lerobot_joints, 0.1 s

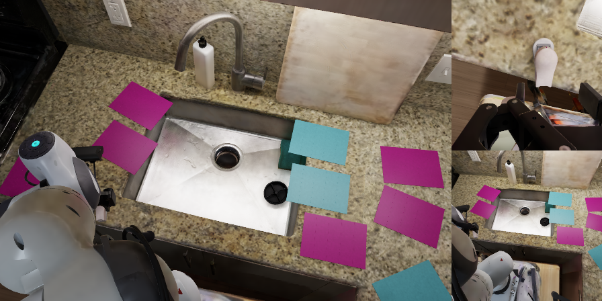R joints 40 -19 -1 -163 -1 143 -151, 269 219 74, -2 -1 -100, 19 -98 1, 60. Camera -3 -165 1023, 46 5 -89, 12 -99 0
{"j1.pos": 39.6, "j2.pos": -18.9, "j3.pos": -0.9, "j4.pos": -163.3, "j5.pos": -0.5, "j6.pos": 142.9, "j7.pos": -151.2, "grip.pos": 76}

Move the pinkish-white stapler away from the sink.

{"j1.pos": 39.4, "j2.pos": -20.6, "j3.pos": -0.8, "j4.pos": -164.9, "j5.pos": -0.5, "j6.pos": 144.2, "j7.pos": -151.7, "grip.pos": 74}
